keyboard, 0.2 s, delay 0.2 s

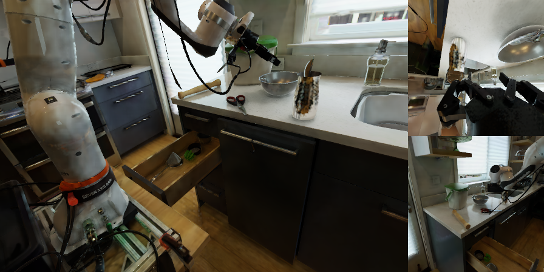R 263 185 822, 77 62 -16, 17 4 99, 82. Camera 368, -7 50 86, 99 13 0

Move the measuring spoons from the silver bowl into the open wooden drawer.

> d1 f6 w19 i1 q4 j7 x10
